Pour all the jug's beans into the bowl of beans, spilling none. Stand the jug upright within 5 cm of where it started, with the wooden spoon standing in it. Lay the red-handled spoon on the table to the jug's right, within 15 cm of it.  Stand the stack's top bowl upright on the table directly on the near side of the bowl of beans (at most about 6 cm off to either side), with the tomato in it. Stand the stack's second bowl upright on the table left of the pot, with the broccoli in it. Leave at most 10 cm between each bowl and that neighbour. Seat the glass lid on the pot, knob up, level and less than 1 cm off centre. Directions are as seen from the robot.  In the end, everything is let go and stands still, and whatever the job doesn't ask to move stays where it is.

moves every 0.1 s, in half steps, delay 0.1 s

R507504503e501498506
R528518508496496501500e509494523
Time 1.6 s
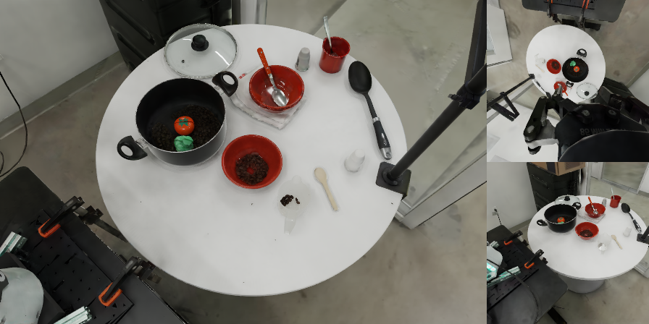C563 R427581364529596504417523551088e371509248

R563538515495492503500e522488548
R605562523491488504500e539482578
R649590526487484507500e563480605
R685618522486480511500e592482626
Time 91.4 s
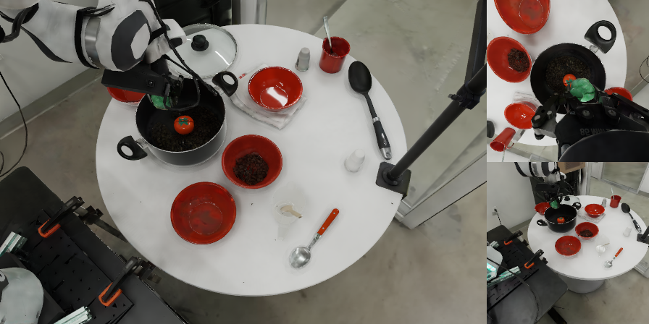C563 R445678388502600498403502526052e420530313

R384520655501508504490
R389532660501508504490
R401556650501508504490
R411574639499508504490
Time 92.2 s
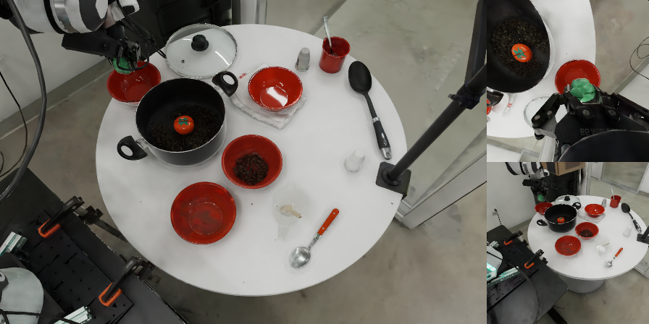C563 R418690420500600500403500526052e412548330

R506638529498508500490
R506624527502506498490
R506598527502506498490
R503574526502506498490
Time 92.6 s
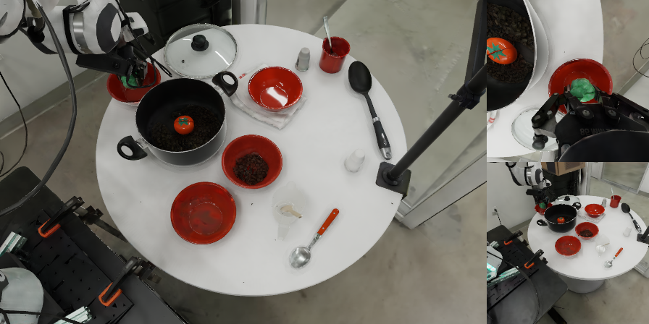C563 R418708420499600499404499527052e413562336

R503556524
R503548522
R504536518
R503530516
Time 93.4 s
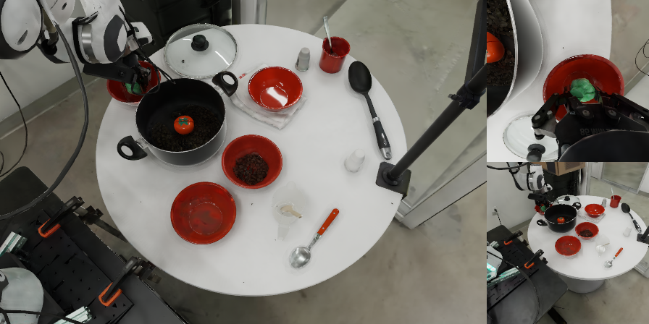C563 R418713422499600499404499528052e413568338

R502520510502504498517
R502516508502502498510
R501510504
hold
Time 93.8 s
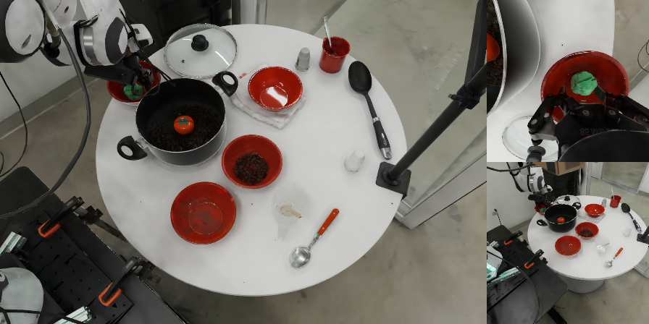C563 R418715423500600500404500529069e412570339

hold
R502494500
R500494498
R499496496
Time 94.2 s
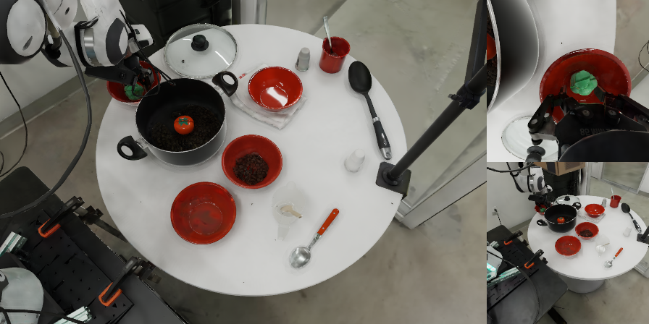C563 R419716424500600501404500529069e412570339

R499496496
R499496496
R499496496
R499496496
R499496496
R499496496
R499496496
R499496496
R499496496
R499496496
R499496496
R499498496
hold
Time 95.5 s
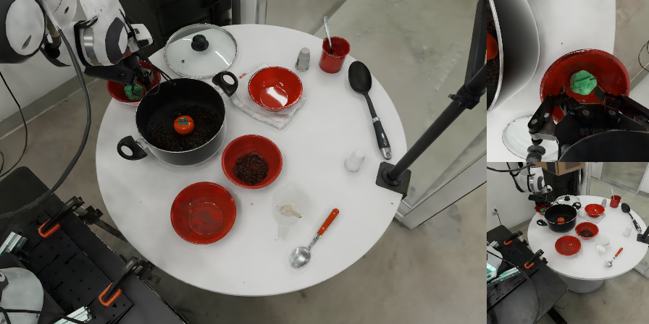C563 R418715423500600500404500529069e412570339

hold
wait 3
R500478500
R500454500
R500412500498500500510
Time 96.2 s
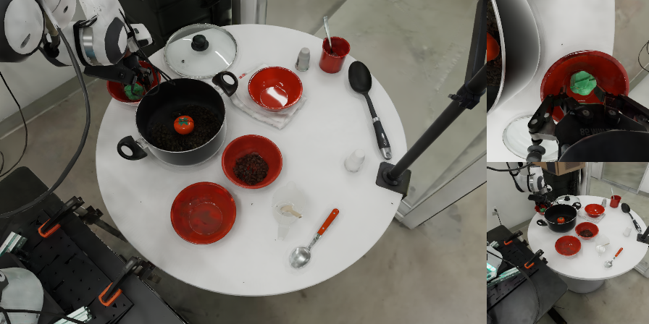C563 R418714423500600501404500529069e412567338

R499378496498500500510
R507360484496498503507
R512356471496496503500
R540380438496486503500
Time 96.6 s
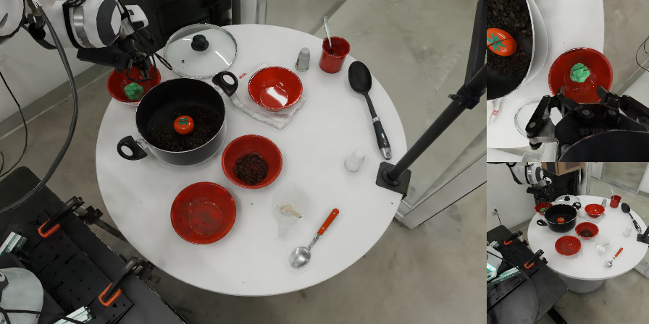C563 R420696425501600502404501528079e413556334

R564408415495476503500
R593440386495468503500
R612460372496462503500
R619470368498458502500
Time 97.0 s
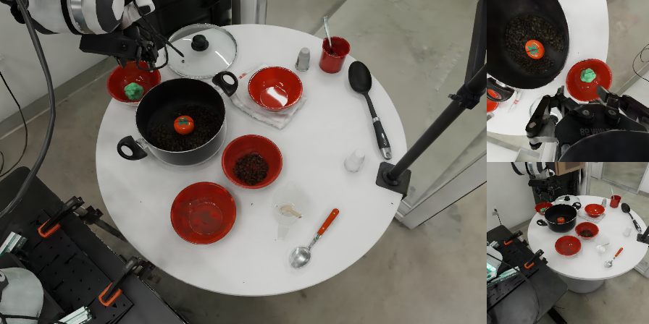C563 R433685412501600499401501516079e418544325

R619474375501456504500
R602496393503460504500
R585518410505466503500
R559548439505476503500
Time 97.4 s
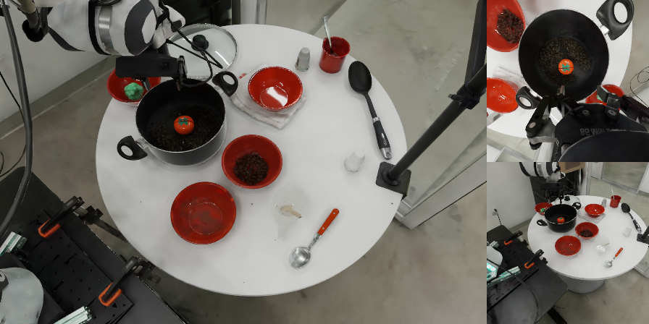C563 R453684393501600498400501497079e427538316

R539570461505484503500
R522568487505490503500
R515564503506494501500
R511546514506496501500
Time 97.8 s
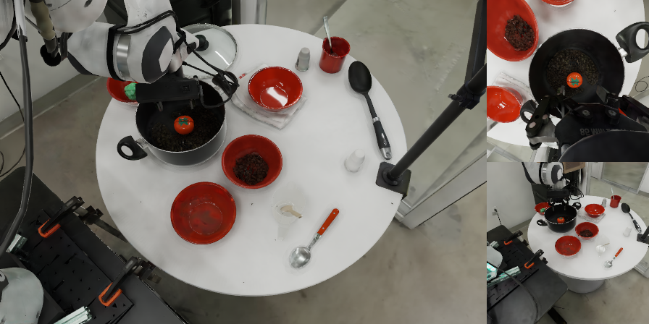C563 R457691385500600498400499492079e432539313

R512528520506496499500
R513516524
R514510526
R513510524
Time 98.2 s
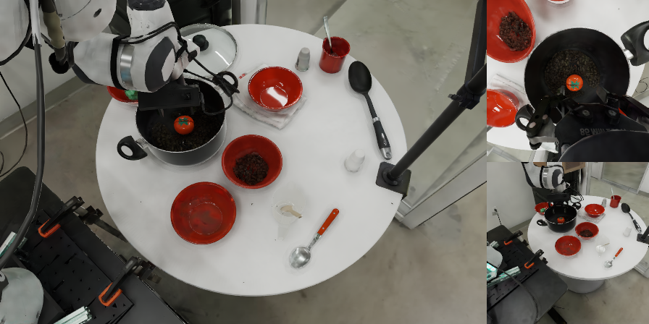C563 R457694384500600498400499491079e433541314

R513510524
R510510520
R507510515
R504510509
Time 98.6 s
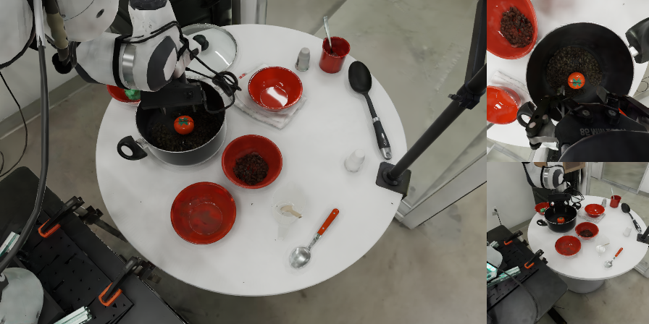C563 R458694386500600500400500491079e434542315

R501506506
hold
hold
R500496498
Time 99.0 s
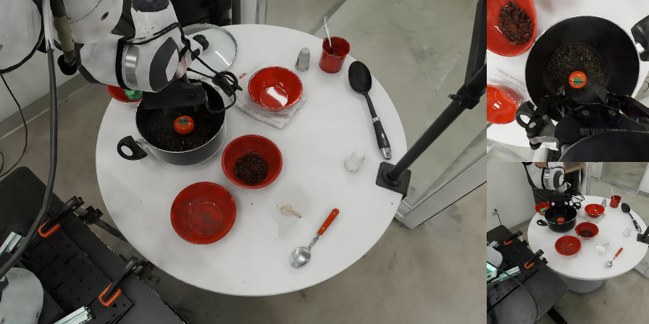C563 R458696387500600500400500490079e434544316

R499496496
R499496496
R499496496
R499496496
R499496496
R499496496
R497496496
R498520498
R496546499
R494574499
R493598504
R494596509
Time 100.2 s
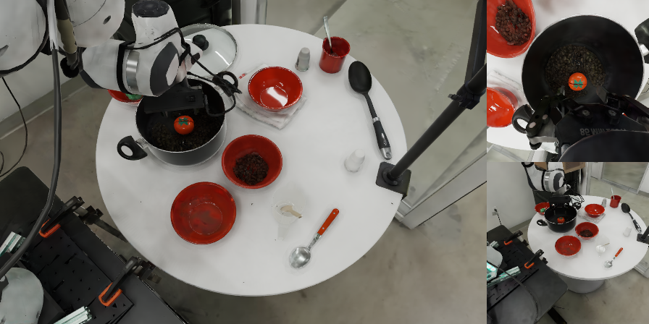C563 R458701386500600500401500489079e434547318

R499586515
R504568518
R506554517
R505538515
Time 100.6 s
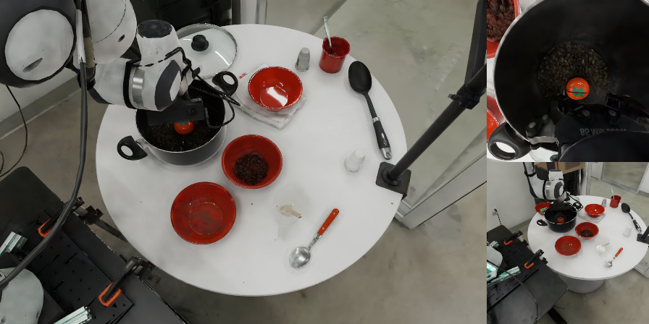C563 R457712386500600500401500489079e436555322

R505526513
R502518512
R502514512
R502512510
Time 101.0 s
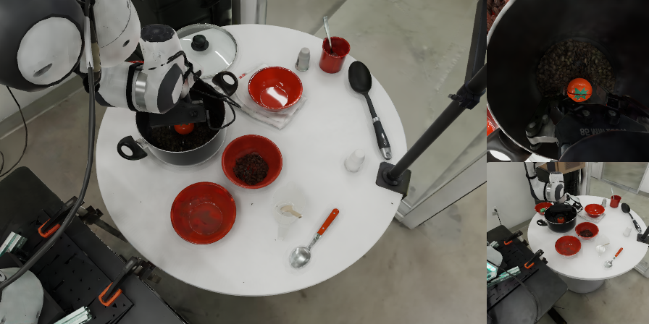C563 R457713387500600500401500489079e436557322

R502512508
R501510504500504500460
R500506502500502500460
R500502500500502500460
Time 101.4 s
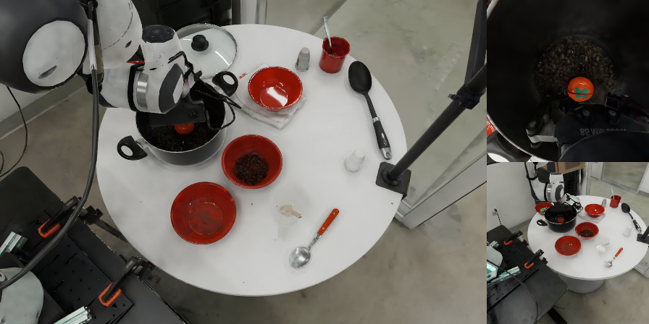C563 R457714388500600500400500491066e436558323

R500498500500500500460
R500496500500500500460
R500496500500500500460
R500498498500500500460
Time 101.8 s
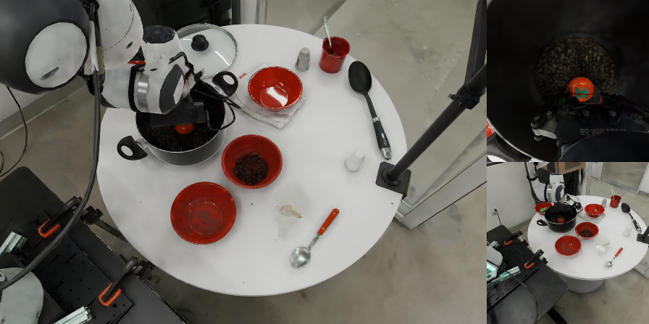C563 R457715388500600500400500491054e436558323

R500498498500500500460
hold
hold
hold
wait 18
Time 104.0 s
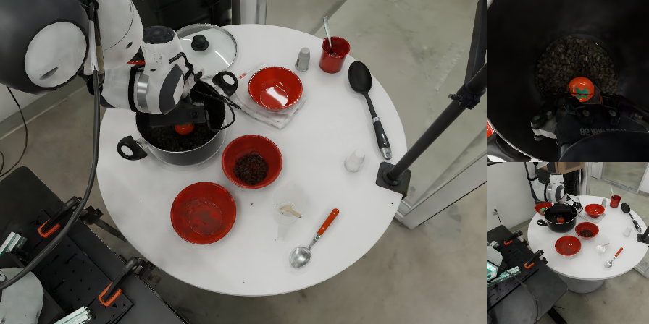C563 R457714388500600500400500491054e436558323

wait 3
R500472500
R500444500
R500398498
R497362495
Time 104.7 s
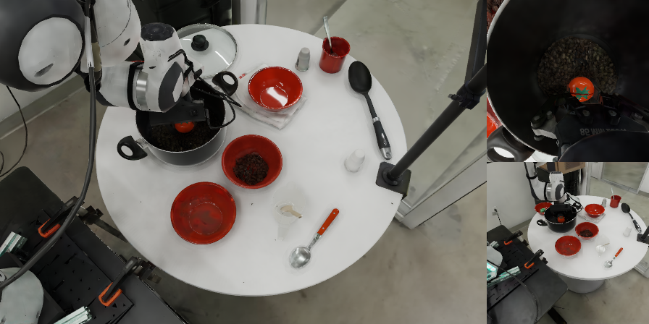C563 R459707389502600502400502491054e435551320

R498344470
R501338445495502505490
R510370392495500507490
R520402351495500507490
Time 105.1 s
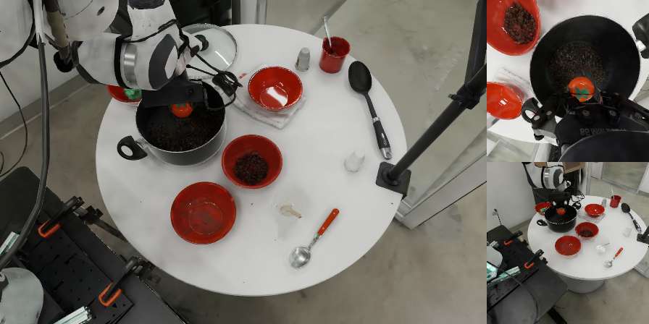C563 R461686383503600501400503492054e433537310

R526446315495498507490
R531474297497498507490
R531490299501498506490
R532498303
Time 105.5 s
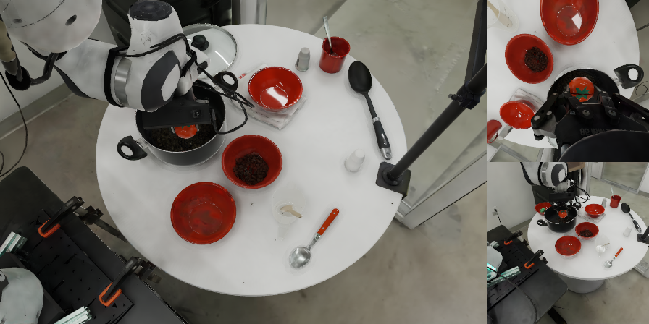C563 R466683357501600499400500493054e433527298

R538502310
R541506316504494499490
R536532349504494499490
R530558381502494500490
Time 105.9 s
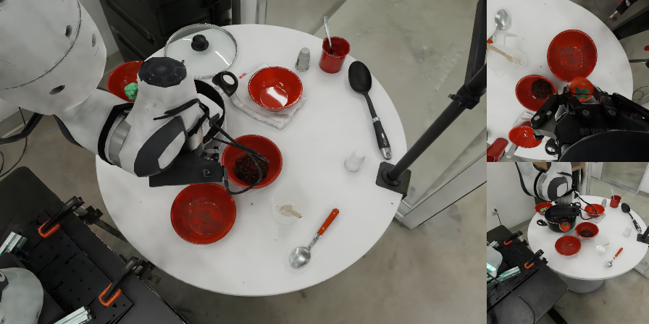C563 R472685328500600499400500493054e436524288

R518590433502494500490
R513620473502494500490
R510634500502494502490
R511640514
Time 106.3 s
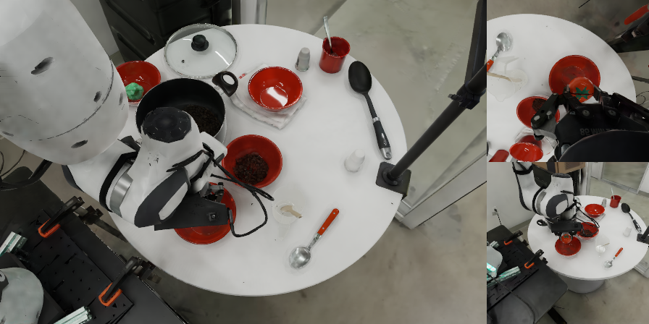C563 R473696316500600499400500493054e442530288

R516620519
R520596518
R522574516
R523558513
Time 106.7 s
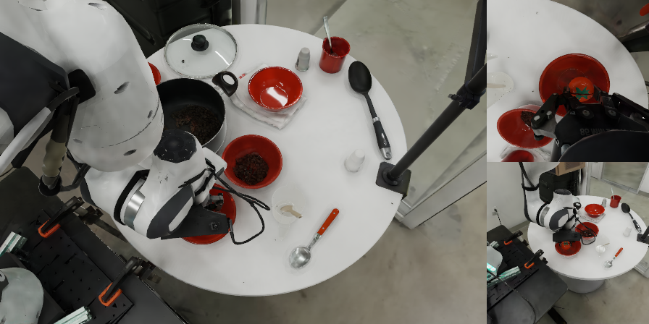C563 R472709317499600499400499491054e449541296

R521542512
R519532512
R517524511
R515520511
